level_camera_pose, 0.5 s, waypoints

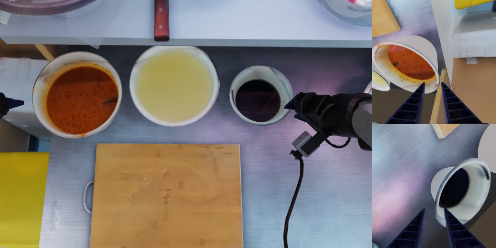R 264 873 267, -36 90 24, -74 -43 51, 36. L -391 793 266, 32 92 25, -93 26 26, 32. Camera 973, 0 97 26, 100 0 0
R566718317464590524426457551036 L402698317532592525407526526032

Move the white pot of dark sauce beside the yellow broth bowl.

R567708308463590524425456549036 L402698317532591525407526526032
